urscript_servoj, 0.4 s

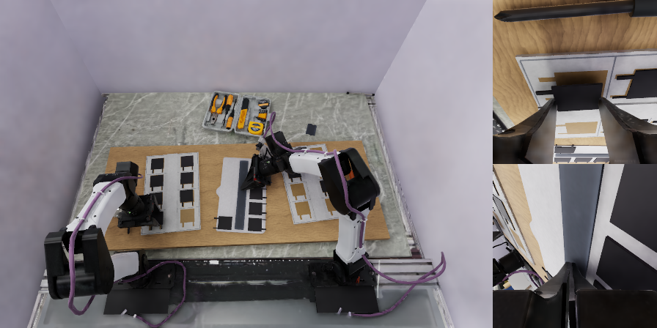R joints 28 114 63 -10 -40 41, 292 -7 32, 3 74 -67, -2 -67 -74, 0. L joints 5 71 39 -58 1 -90, 175 282 42, -1 -2 -100, 100 9 -1, 44. Camera -164 10 964, 50 -2 -86, -1 -100 2
servoj([0.4918, 1.9901, 1.1006, -0.1772, -0.6964, 0.7116]) # right
rq_move(255) # right
servoj([0.0897, 1.2472, 0.6726, -1.0119, 0.0110, -1.5791]) # left
rq_move(129) # left

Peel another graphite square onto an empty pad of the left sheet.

servoj([0.4900, 1.9983, 1.1009, -0.1931, -0.6662, 0.7007]) # right
servoj([0.1136, 1.2455, 0.6618, -0.9903, 0.0061, -1.5602]) # left
rq_move(160) # left
